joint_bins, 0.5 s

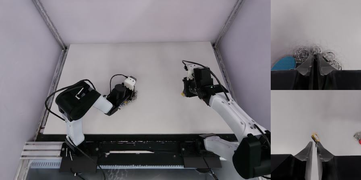R joints 10 66 43 -28 -2 -1, 286 -254 129, 62 14 -77, 21 -98 0, 3. L joints -40 112 35 54 -7 1, 355 43 28, 78 -49 -38, -55 -83 -7, 3. Camera -115 -1 853, 49 3 -87, 0 -100 -3

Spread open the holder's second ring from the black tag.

128 128 128 128 128 128 0 112 132 137 117 82 118 0
